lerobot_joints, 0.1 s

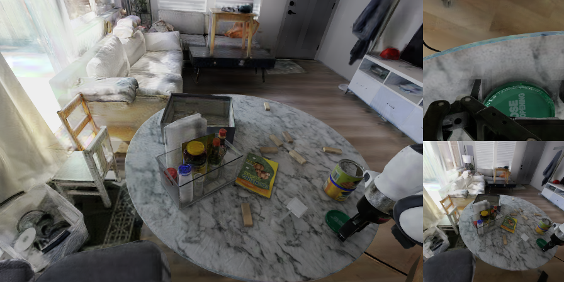R joints -16 8 3 -165 5 174 -5, 332 -84 3, -1 1 -100, 24 97 0, 88. Camera 396 480 596, 56 -53 -63, -64 -77 7
{"j1.pos": -15.9, "j2.pos": 7.8, "j3.pos": 2.6, "j4.pos": -164.6, "j5.pos": 4.6, "j6.pos": 173.5, "j7.pos": -4.6, "grip.pos": 100}

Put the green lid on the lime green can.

{"j1.pos": -15.8, "j2.pos": 7.5, "j3.pos": 2.3, "j4.pos": -164.7, "j5.pos": 4.5, "j6.pos": 173.4, "j7.pos": -4.6, "grip.pos": 100}
